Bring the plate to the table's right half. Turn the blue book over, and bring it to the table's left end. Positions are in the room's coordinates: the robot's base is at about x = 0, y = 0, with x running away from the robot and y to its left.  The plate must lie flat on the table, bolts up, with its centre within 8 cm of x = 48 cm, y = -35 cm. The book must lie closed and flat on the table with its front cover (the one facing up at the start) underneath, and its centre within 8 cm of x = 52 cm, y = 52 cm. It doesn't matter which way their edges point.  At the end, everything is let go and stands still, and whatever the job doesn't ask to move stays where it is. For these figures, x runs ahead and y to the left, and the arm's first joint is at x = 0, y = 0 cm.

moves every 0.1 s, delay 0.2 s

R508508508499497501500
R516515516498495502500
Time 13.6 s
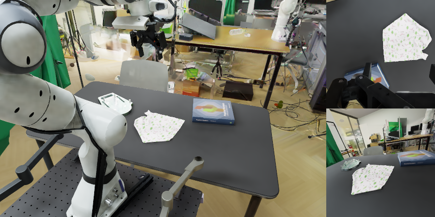C534 R491584460515599507416509554087e426531350

R531529530496490504500
R543539541494487505500
R553548550492484506500
R558552557490482506500
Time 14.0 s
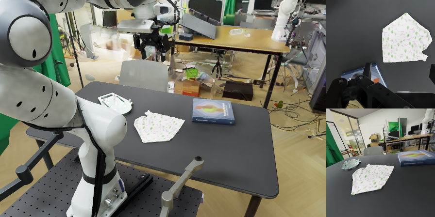C534 R497591465512599505413508548087e431528357

R562556561489480506500
R564558563488479505500
R564559563488479504500
R563560562488480504500
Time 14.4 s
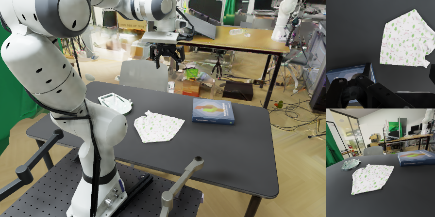C534 R512608479505600498405505531087e445522380

R561561561489480503500
R560561560489480503500
R560564559489479502500
R560566558489479502500
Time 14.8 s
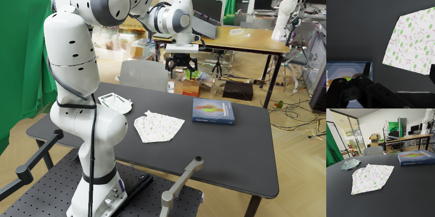C534 R528627494502599486401504511087e461527408

R559568554488479501500
R558569551487480501500
R553565546488481500500
R549562543489482500500
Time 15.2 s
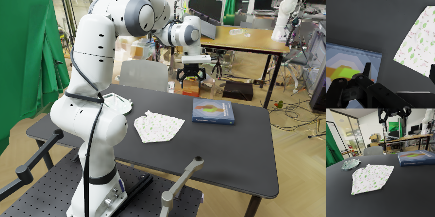C534 R543648509504597477400502491087e474543431

R539547534491486500500
R531534527493489500500
R522516519496493500500
R515503512498496500500
